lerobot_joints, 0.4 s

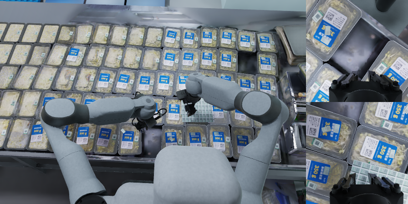R joints 50 72 -114 79 49 -18 -52, 538 -125 108, 0 0 -100, 95 32 0, 32. L joints 144 59 -92 -100 -4 13 65, 429 101 104, 0 0 -100, -60 80 0, 24. Camera -43 35 1319, 47 2 -88, 5 -100 0
{"right_j1.pos": 50.4, "right_j2.pos": 71.7, "right_j3.pos": -113.8, "right_j4.pos": 78.9, "right_j5.pos": 49.5, "right_j6.pos": -17.5, "right_j7.pos": -52.4, "right_grip.pos": 36, "left_j1.pos": 143.7, "left_j2.pos": 58.7, "left_j3.pos": -92.2, "left_j4.pos": -100.3, "left_j5.pos": -4.5, "left_j6.pos": 12.8, "left_j7.pos": 65.3, "left_grip.pos": 27}

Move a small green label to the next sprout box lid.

{"right_j1.pos": 38.7, "right_j2.pos": 75.1, "right_j3.pos": -114.7, "right_j4.pos": 46.6, "right_j5.pos": 52.0, "right_j6.pos": -10.2, "right_j7.pos": -63.6, "right_grip.pos": 36, "left_j1.pos": 147.3, "left_j2.pos": 73.2, "left_j3.pos": -95.2, "left_j4.pos": -93.8, "left_j5.pos": -6.2, "left_j6.pos": 16.9, "left_j7.pos": 66.1, "left_grip.pos": 28}
